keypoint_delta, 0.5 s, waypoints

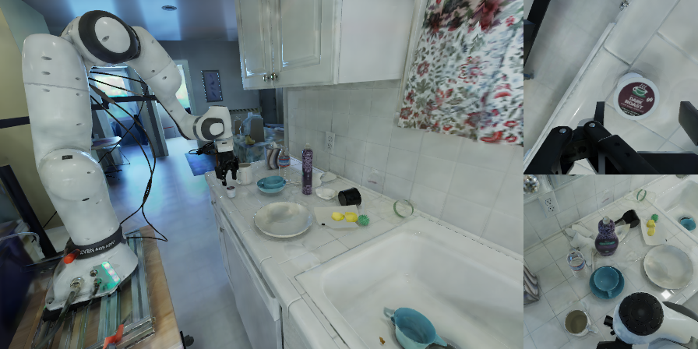R -183 408 921, 0 100 0, 51 0 86, 72. Camera 486, -3 38 92, 100 7 0

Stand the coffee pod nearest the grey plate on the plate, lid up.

R500547499496499496502499504
